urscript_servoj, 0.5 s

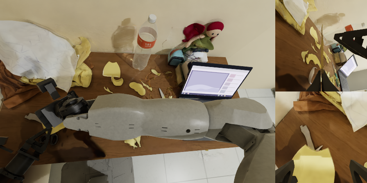R joints -56 -42 88 122 -106 -26 -44, 424 68 176, 32 55 -77, 59 -76 -29, 84. L joints -42 5 -1 -125 59 26 14, 350 107 134, 82 -55 -16, -13 -45 88, 2. Camera 274 -135 693, 33 -19 -92, -13 -98 15
servoj([-0.9854, -0.7396, 1.5425, 2.1311, -1.8416, -0.4535, -0.7615]) # right
rq_move(17) # right
servoj([-0.7352, 0.0921, -0.0242, -2.1865, 1.0243, 0.4597, 0.2358]) # left
rq_move(251) # left

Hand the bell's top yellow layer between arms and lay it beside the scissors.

servoj([-1.0066, -0.8832, 1.5501, 2.1497, -1.7872, -0.4964, -0.6725]) # right
rq_move(80) # right
servoj([-0.8633, 0.0556, 0.0919, -2.2495, 1.1781, 0.5179, 0.1627]) # left
rq_move(255) # left
